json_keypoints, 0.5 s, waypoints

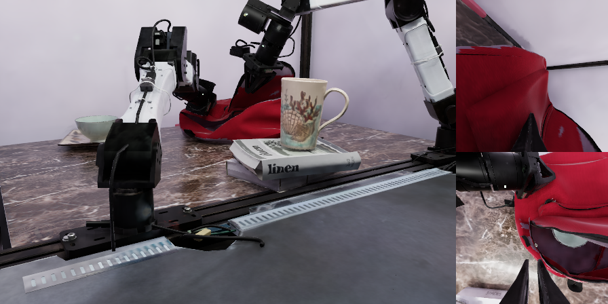R 361 -52 161, 51 13 -85, 26 -96 0, 15. L 566 -47 97, 51 -78 -35, 0 -41 91, 0. Camera -552 563 269, 83 -49 -25, -51 -86 -1
{"right": {"points": [300.7, -68.1, 262.9, 356.9, -35.2, 160.6, 366.0, -68.7, 160.8]}, "left": {"points": [503.9, 46.8, 139.5, 565.6, -51.1, 106.3, 565.6, -42.9, 88.0]}}

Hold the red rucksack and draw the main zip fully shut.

{"right": {"points": [312.6, -117.9, 347.1, 374.9, -85.5, 249.4, 382.2, -104.1, 249.9]}, "left": {"points": [503.9, 47.9, 137.0, 566.6, -48.2, 100.5, 566.0, -39.7, 82.4]}}
